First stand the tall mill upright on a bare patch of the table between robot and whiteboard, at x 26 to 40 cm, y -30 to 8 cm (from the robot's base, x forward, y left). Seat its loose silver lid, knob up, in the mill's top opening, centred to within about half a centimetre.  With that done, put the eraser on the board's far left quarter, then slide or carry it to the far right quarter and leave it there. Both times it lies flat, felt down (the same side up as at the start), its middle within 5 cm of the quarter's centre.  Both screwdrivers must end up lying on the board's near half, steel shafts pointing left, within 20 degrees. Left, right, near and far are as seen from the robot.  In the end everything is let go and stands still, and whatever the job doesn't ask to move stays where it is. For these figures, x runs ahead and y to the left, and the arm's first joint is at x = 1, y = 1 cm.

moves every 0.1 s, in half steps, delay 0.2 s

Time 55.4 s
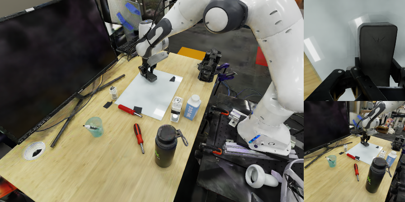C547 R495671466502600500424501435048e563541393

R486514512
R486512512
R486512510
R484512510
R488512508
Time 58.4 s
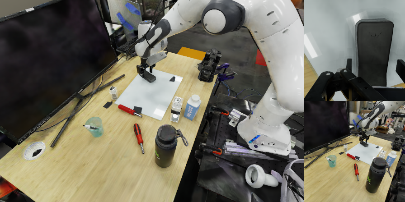C547 R491670468498600501426500433071e563542394

R503448419497484493500
R502472405497484493495
R501488399497484491495
R499496398499486492495
R496496402499488494500
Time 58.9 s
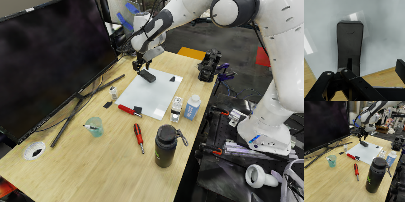C547 R485659457497600500430498428068e564535388

R495496406501488496500
R493494410501488496500
R492492414503488496500
R488492413502488498500
R488492413504488499494
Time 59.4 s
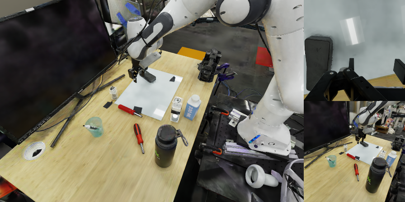C547 R481658439500600498436499424065e564531381

R488494413504488499494
R488494415504488499493
R486494415502488498500
R485494416502488498500
R485494416504488499500
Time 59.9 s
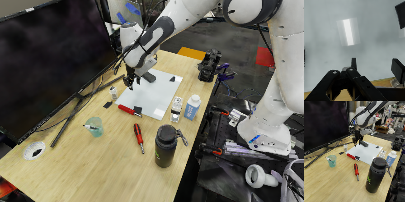C547 R475658422500600499441499419057e564528375

R485494418504488499500
R485494418504488499500
R493494444504490499500
R496494453504492499494
R499496459504492499494
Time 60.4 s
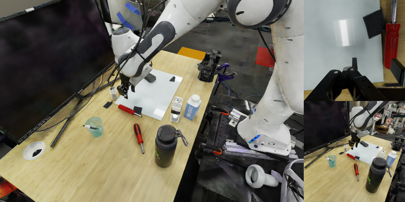C547 R470657405500600498446499416056e563527370

R498496461502492500495
R501496468502494498500
R504506476504494499500
R507512485504496499500
R506518489
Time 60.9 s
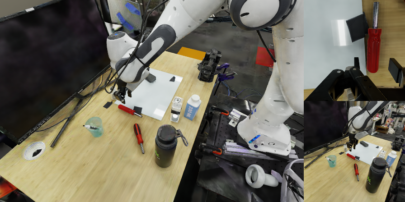C547 R467656397500600498449499414050e563527367

R505520493504496501500
R503522494504494501500
R501526494504494499500
R501528494502494498500
R499524496
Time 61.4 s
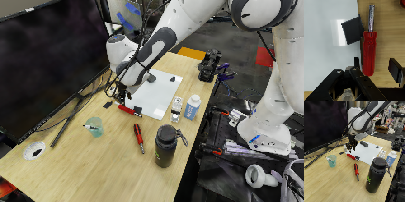C547 R467658394500600499450499413050e562527366

R498518500
R497514504
R497510506
R497510506
R497508504
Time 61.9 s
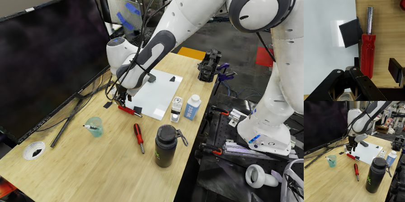C547 R467660393501600498451499413050e561528366

R499506504
R499504504
R499500504
hold
hold
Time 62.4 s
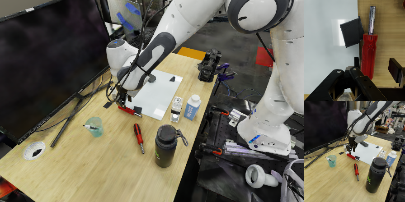C547 R467662393501600500453500412050e561529366

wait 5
R498522500
R498540502
R496552501
R496544501
R494540501
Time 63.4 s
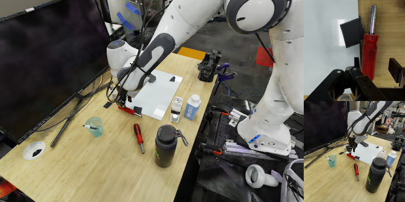C547 R467664393501600500452500412050e560530367

R494532501
R493528503
R493526503
R496524501
R496522501
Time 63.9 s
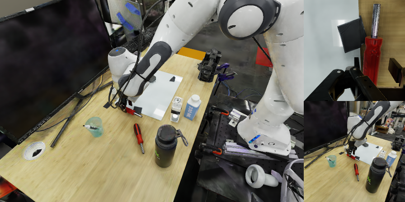C547 R467671393501600500452500412050e557534368

R496522501
R496520501
R496516501
R496510501
R496506501
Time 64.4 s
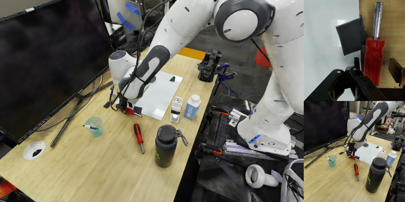C547 R467674393501600500452500412050e556536368

R498502502
hold
hold
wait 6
R500500498500500500460
R500500498500500500460
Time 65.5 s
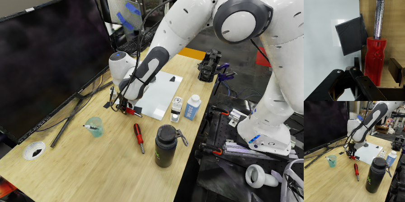C547 R467675394501600500452500412050e555536368

R500500498500500500460
R500500500500500500462
R500500500500500500471
R500500500500500500471
R500500500500500500471
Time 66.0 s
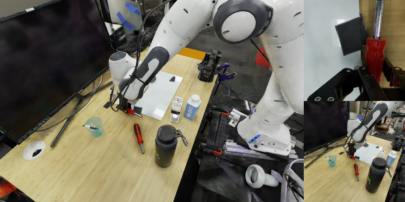C547 R467675394501600500452500412029e555536368

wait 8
R502476500500516500490
R504454503500532500490
R518442513500544500490
R533432522500550500490
R556442530500552498490
R578456533499554496490
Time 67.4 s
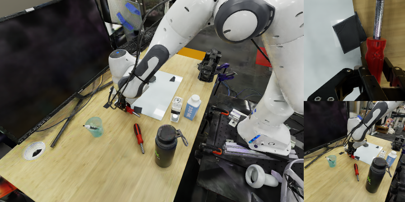C547 R465672395499600500440499420029e556535368

R587470535499554494490
R590478533499554494490
R588480533499554496490
R584480530498554498490
R580478532498554500490
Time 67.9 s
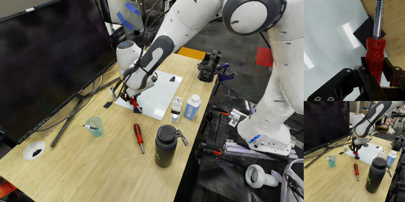C547 R475668404500600501417500444029e560530368

R578478531500554500490
R576478533500554502490
R576478531500554502490
R576480531500554502490
R576480531500554502490
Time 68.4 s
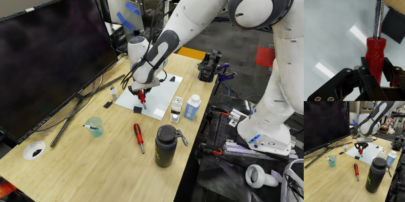C547 R487668413501600500403501476029e564526369

R574482531500554502490
R570484528500552502490
R554484515498538502490
R545494508498534502490
R538500504498532502490
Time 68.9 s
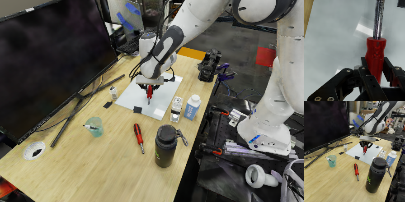C547 R498668422501600501400501508029e567524369

R530502501500526502490
R524506500500524502490
R518510499500520502490
R516512499500518500490
R512516500500518500490
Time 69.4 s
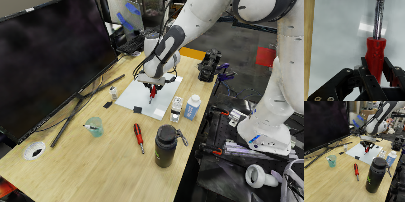C547 R503669424501600500403500525029e567524370

R510516500500516500490
R508514499500514500490
R506512499500510500490
R503510496500508502490
R501506496
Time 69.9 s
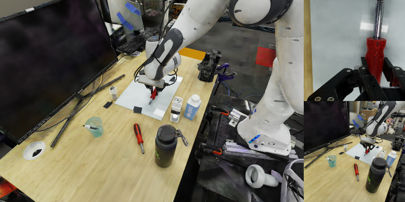C547 R505673425501600500406501534029e566525370

R501502496
R499498494
R501498494
R501498494
R501498494
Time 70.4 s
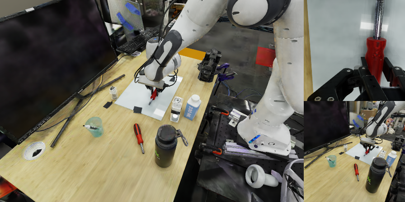C547 R505674425501600501407500536029e565526370

R501498494
R503498496
R503498496
R505498497
R505498497
R505498497
R505498497
R505498497
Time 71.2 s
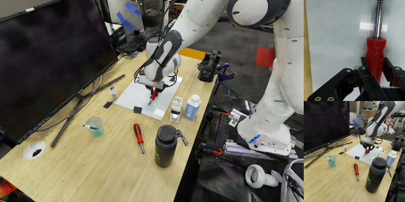C547 R504674425500600500407500537029e565526370

R503498496
R502498498
hold
hold
hold
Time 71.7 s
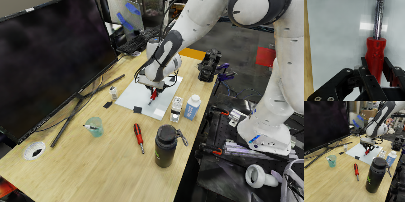C547 R505674424500600500407500537029e565525370

hold
R500498500498500500521
R500498500498500500521
R500498500498500498521
R500498500498500498514
R498498498498498498505
hold
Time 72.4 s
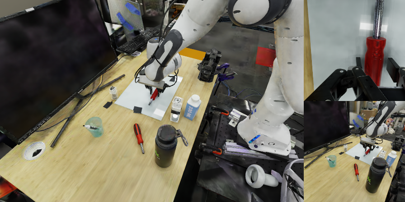C547 R505674424500600500407500537047e565525371

hold
hold
hold
R497502504
R497502504
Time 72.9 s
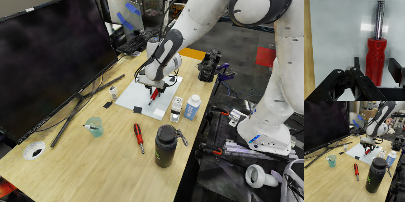C547 R505674424500600499407501537050e566525371

R499502504
R499502504
R501504504
R500476502500494500500
R500448500498488502500
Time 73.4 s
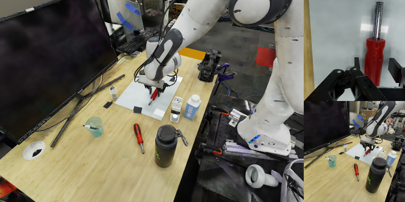C547 R505673424500600499407501537050e566525370

R496424485495482503500
R493410468493480503500
R489420443493478503500
R486438425493478503500
R487464409493478503500
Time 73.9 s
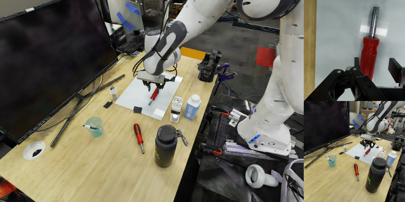C547 R503665423500600497404501529050e570521369

R488482401493478503500
R490492399491478503500
R490494401491478503500
R487492405491478503500
R485490404491478503500
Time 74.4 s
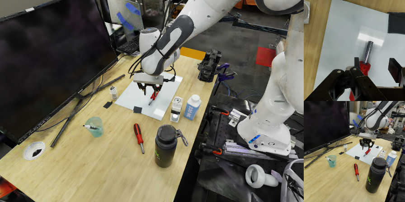C547 R498659407500600493401501515050e574517365

R485490404491478503500
R485490404491480503500
R483490404491480503500
R483490404491480503500
R481490406491480503500
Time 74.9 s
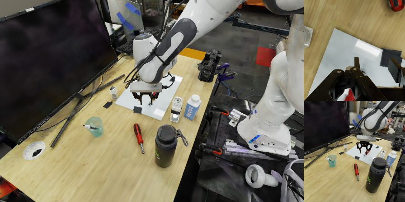C547 R493658390501599489400502501050e574516362

R479488405491480503500
R475488407489480502500
R473488408489480502500
R479492434492486501500
R480494440492488501500
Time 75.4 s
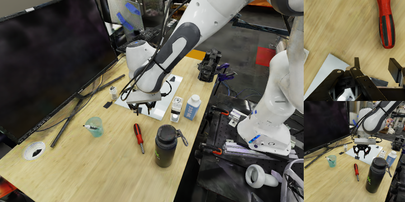C547 R489657373503599486401502487050e574516358

R483498446492490501500
R480500448492490501500
R483502457494492501500
R484514465494494501500
R486522471494494501500
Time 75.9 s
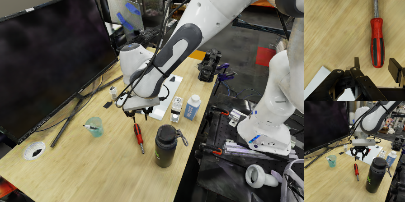C547 R487655363505598484402502479050e574516356

R487528478494496501500
R489530480494496501500
R487528482494496501500
R485528481493498503500
R485526481493498503500
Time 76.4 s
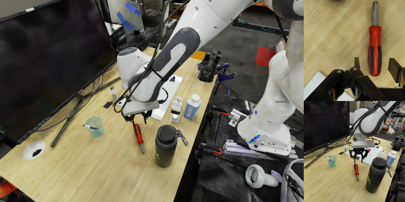C547 R486657359507598483403502474050e572517356

R485522483495498503500
R486518488
R486514489
R487510492
R487510494497502504500
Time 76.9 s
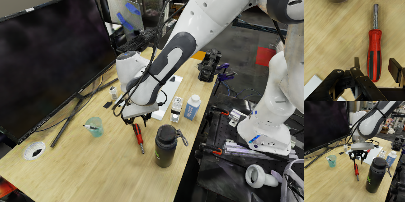C547 R486660357508598482404503472050e570519356

R487510494497502504500
R489510494
R490508496
R494504499
hold
hold
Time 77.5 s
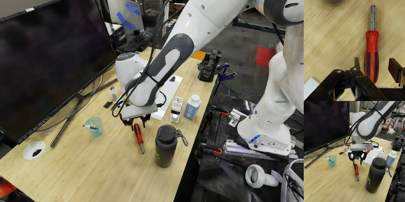C547 R484661356507598480404501472050e569520356

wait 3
R500526498500498500500
R500552498500496500500
R500570498
R500580500
R498568502
